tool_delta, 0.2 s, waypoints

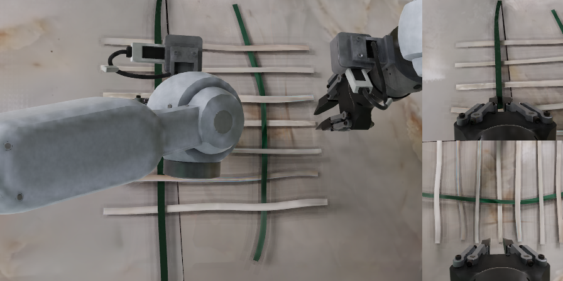R 331 825 278, -10 99 -2, -6 1 100, 23. L 97 858 288, -1 94 34, 100 0 3, 10. Camera 872, 19 94 27, 98 -20 0

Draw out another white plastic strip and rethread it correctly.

R489535498499501500501 L500500500500500500496
